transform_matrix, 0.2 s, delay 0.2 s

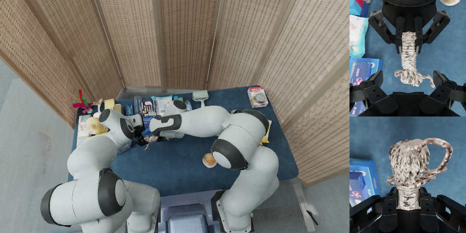R 362 161 128, -10 41 -90, -97 -24 0, 28. L 349 226 181, 10 -41 -91, -97 -23 0, 85. Camera -147 45 1253, 50 1 -87, -3 -100 -3
right matrix: 0.219 -0.970 -0.103 0.362 -0.878 -0.242 0.413 0.161 -0.426 0.000 -0.905 0.128; gripper: 0.028
left matrix: 0.213 -0.972 0.098 0.349 -0.880 -0.235 -0.413 0.226 0.425 0.002 -0.905 0.181; gripper: 0.085

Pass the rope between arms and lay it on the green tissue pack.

right matrix: 0.213 -0.972 -0.101 0.364 -0.880 -0.236 0.413 0.164 -0.425 0.001 -0.905 0.126; gripper: 0.000
left matrix: 0.214 -0.972 0.099 0.349 -0.880 -0.236 -0.413 0.227 0.424 0.002 -0.905 0.181
